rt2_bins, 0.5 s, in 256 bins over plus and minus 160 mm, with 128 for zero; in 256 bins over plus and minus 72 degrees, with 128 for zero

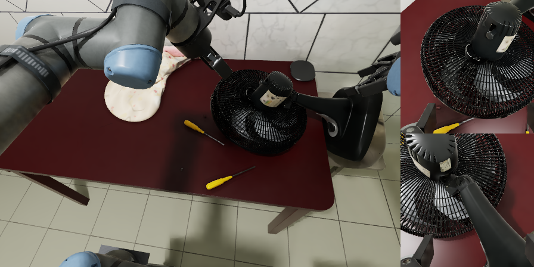R 563 -317 280, 30 52 -80, 84 -54 -4, 88. L 514 53 359, 36 -36 -86, -75 -67 -3, 88. Camera 66 3 742, 52 15 -84, 15 -99 -8

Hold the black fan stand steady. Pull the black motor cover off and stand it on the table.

0 166 159 73 131 123 169 0 175 34 96 128 127 94 0
